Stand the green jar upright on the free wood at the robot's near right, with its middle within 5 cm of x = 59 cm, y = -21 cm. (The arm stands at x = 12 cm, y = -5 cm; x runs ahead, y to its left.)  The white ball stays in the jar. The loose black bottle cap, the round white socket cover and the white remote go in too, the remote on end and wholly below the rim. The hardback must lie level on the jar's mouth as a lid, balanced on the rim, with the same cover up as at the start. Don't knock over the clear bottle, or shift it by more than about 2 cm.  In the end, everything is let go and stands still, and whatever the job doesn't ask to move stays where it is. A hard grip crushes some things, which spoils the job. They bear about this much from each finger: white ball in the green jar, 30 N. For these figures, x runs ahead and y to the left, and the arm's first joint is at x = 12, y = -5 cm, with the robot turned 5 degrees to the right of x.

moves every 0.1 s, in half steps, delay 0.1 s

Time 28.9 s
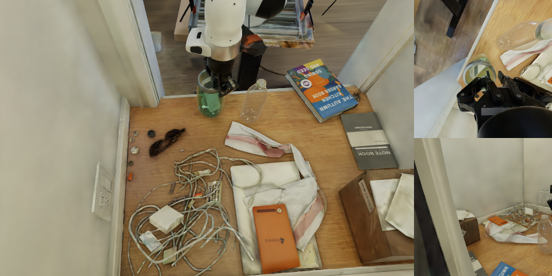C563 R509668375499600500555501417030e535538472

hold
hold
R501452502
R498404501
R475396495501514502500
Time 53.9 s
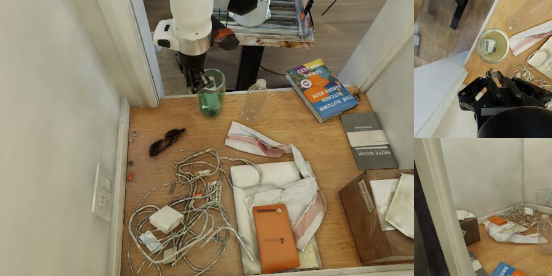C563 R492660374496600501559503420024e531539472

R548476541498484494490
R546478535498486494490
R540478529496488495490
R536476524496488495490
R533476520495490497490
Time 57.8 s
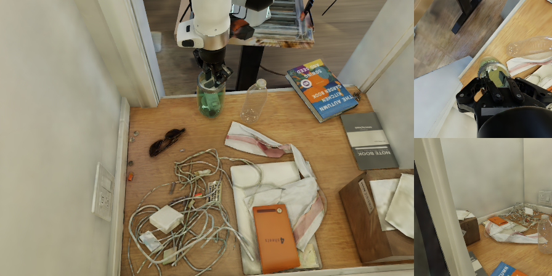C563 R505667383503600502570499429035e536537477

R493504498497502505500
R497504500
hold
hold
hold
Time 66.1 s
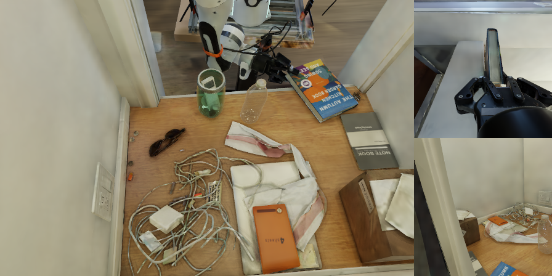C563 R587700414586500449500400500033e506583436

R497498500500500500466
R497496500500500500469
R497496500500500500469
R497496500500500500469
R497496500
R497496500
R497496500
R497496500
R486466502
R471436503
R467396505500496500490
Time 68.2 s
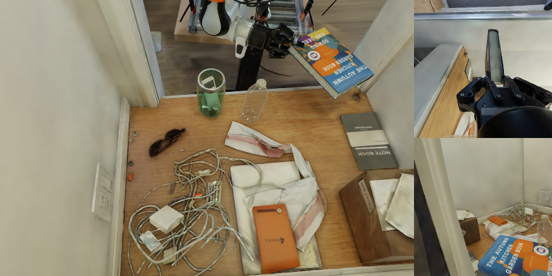C563 R579660414592502461502400499031e526543467

R430358504499504496490
R403396501499518496490
R389428500499526496490
R391452499498530494490
R422466501498520491490
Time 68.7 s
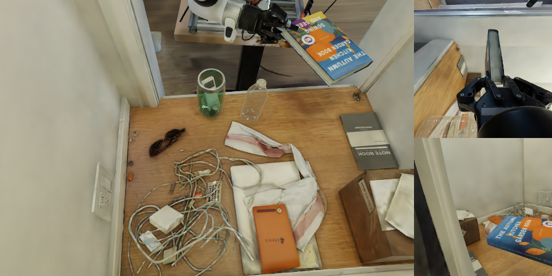C563 R565646412588504453504400499031e534535484

R425470498498520491490
R421472497498520491490
R407472493498522491490
R422472495498518491490
R415472493498518491490
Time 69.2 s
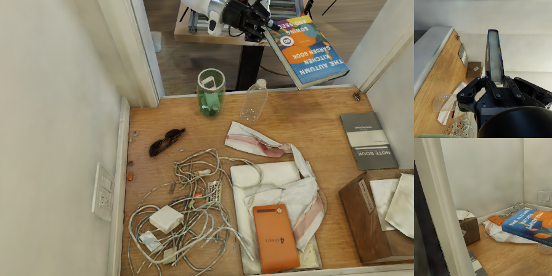C563 R551645411580504440504400498031e533535488

R411472492496520493490
R397472488496522493490
R416474491496518493490
R412476489496518493490
R407478487495520491490
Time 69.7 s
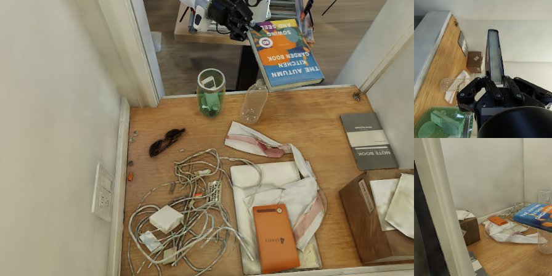C563 R538644410572504430504400498031e531535490

R395480485495524491490
R412480486495520491490
R405482484495522491490
R401482482495524491490
R389482481495528491490
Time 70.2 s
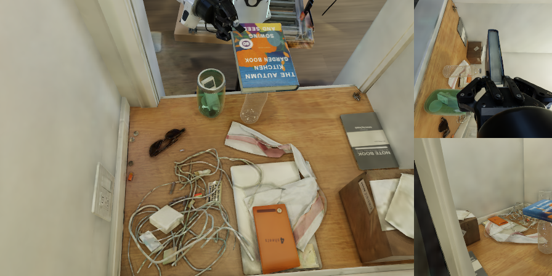C563 R524644408562504422504400498031e529535490

R409482486495522491490
R405486487496522493490
R399488486496524493490
R392488484496526493490
R406490488498522494490
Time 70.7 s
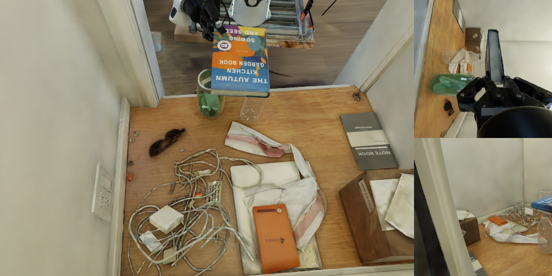C563 R510643406550502413502400499031e526536490

R421508494498518494490
R438520498496516495490
R448528500496514495490
R453530501496512498490
R456526501496512498490
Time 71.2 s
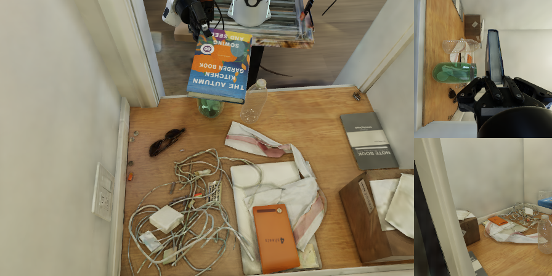C563 R502647406541502409501400497031e522538488

R460520500494510500490
R462514498494508500490
R466506500494506500490
R469506500494506500490
R473506502492506499490
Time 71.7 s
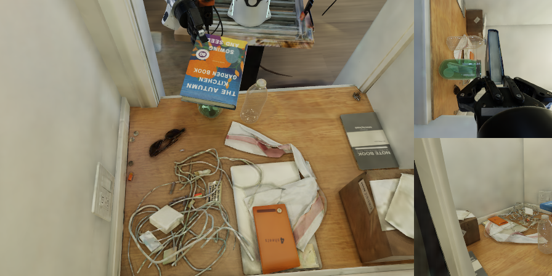C563 R499652406538503408500400496031e518540485

R476506502492506499490
R477502501492504499490
R477496501492504499490
R476490500492504499490
R477486498492504499490
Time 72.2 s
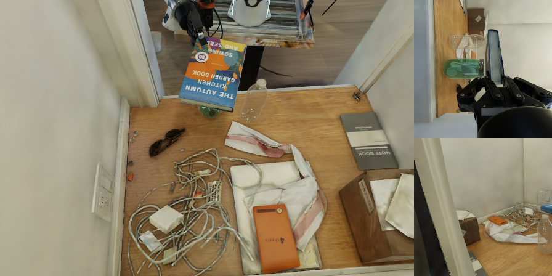C563 R499654406537504407500400496031e516541483

R479486500492504499490
R479486500492502499490
R482486500492502499490
R489492499493500498490
R497498497
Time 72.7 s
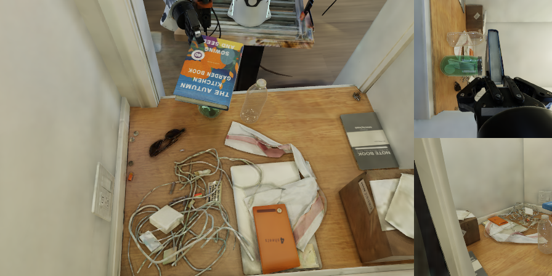C563 R495652406535501406500400499031e515541484

R503502497
R506502498
R504500499
hold
hold
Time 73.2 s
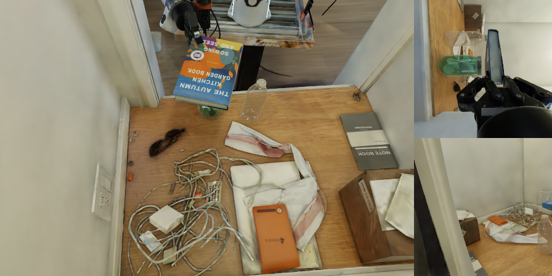C563 R496653406536499407500400500031e513542482

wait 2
R503498503
R503498503
R503510503
R503524503
R503530503
R501534502
R500530500
R497522500
R496516498
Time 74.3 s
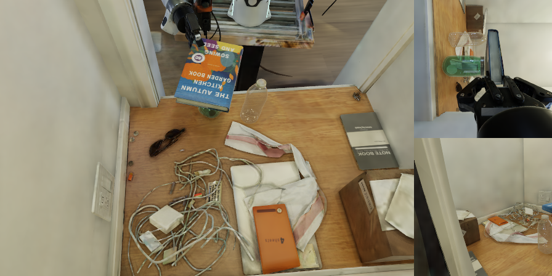C563 R496657406536500407500400500031e510544481

R496510498
R499506498500500500535
R499506498500500500535
R500506500500500500535
R498514501504502502526
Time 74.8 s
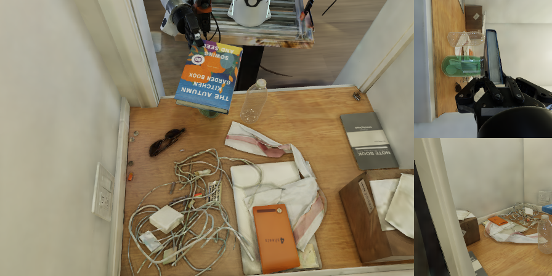C563 R496655406536498407499400502048e509544480

R500518503504502502517
R500520503506502500508
R500518503
R500518503
R500514500
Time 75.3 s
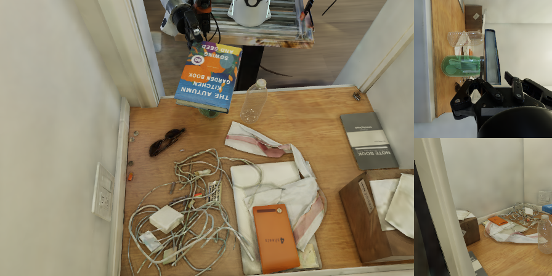C563 R496656406536498407499400502066e509545480

R500510500
R499504498
R500502497
hold
R494500518500506500500
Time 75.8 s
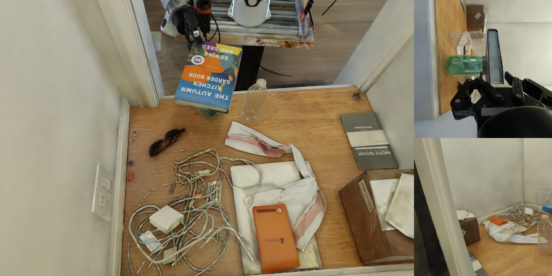C563 R496658406535500407499400500066e509545480

R489498533500510500500
R484498546500512500500
R487496540498510501500
R490492538498508501500
R495488534497506500500
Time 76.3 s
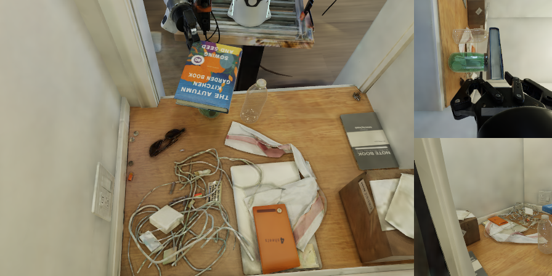C563 R493659411530501405500400499066e508545482

R496486532497504500500
R498484531497504500500
R499482530
R502480530497502500500
R502478530496502501500
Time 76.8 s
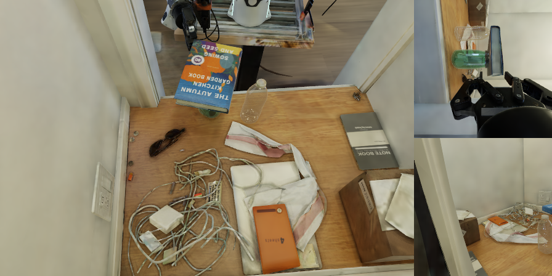C563 R491661415525502403500400498066e507545483

R502476527
R505476522
R507474515
R509474511
R509474511
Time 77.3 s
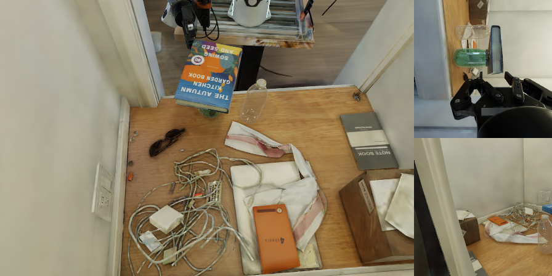C563 R490661417523502403500400498066e507545484

R509474511
R505476509
R504482507
R503490503
R501496502
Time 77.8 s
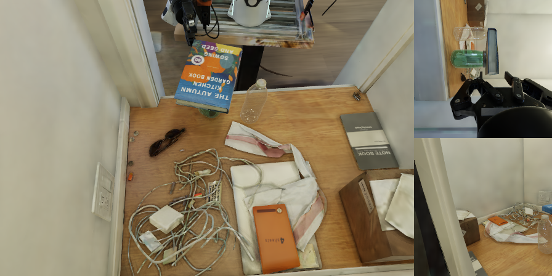C563 R491658418525500403501400500066e508544486

hold
hold
hold
hold
hold
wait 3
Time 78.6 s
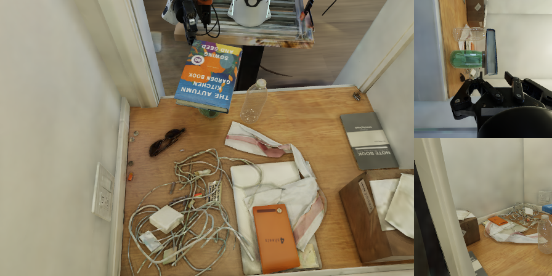C563 R491657418525500403501400500066e509543486

hold
hold
hold
hold
hold
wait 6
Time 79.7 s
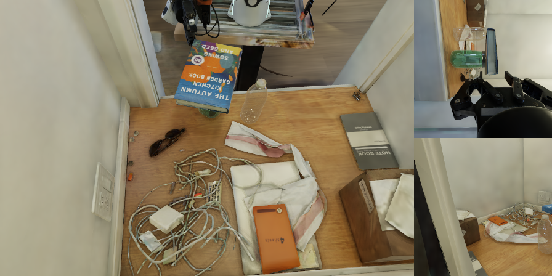C563 R491658418525500403500400500066e509543486

done
